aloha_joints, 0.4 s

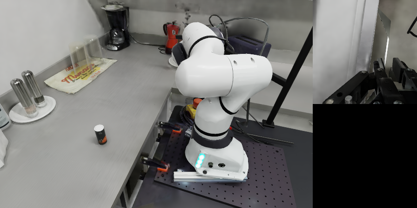R joints -63 85 -25 -96 -111 185 39, 405 -39 -253, 9 -34 -94, -99 -12 -6, 21. Camera -485 25 682, 74 25 -62, 32 -95 0
[-1.106, 1.479, -0.444, -1.670, -1.942, 3.229, 0.689, 0.24]

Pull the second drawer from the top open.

[-1.112, 1.484, -0.437, -1.655, -1.947, 3.209, 0.695, 0.24]
